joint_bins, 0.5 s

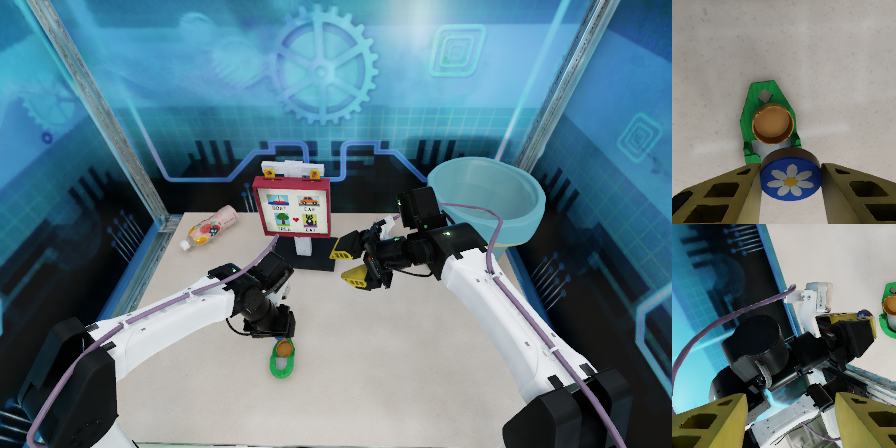R joints 18 93 91 -48 -51 60, 332 -56 302, 12 87 -48, -30 -43 -85, 46. L joints -34 101 75 -53 6 -33, 289 86 97, 10 -18 -98, -5 -98 17, 32. Camera -42 -63 807, 69 3 -72, 2 -100 -1

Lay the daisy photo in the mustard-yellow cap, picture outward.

128 128 128 128 128 128 127 127 152 140 123 124 121 0
